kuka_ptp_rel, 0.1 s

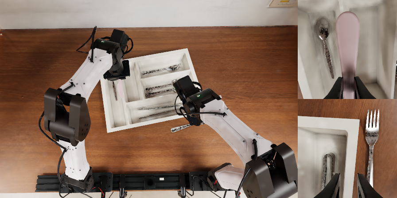R joints 26 84 54 -54 17 100, 259 -177 109, 22 -21 -95, -95 -27 -16, 20. L joints -18 118 100 -63 -3 -24, 416 126 112, 13 0 -99, 10 -99 2, 14. Camera 23 4 882, 35 0 -94, -1 -100 0

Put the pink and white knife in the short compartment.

R: PTP_REL {A1 0.06, A2 -0.64, A3 -0.65, A4 -0.03, A5 0.01, A6 0.07}
R: GRIP(20.6)
L: PTP_REL {A1 -0.53, A2 1.07, A3 1.51, A4 -0.86, A5 -0.14, A6 -0.90}
L: GRIP(0.0)
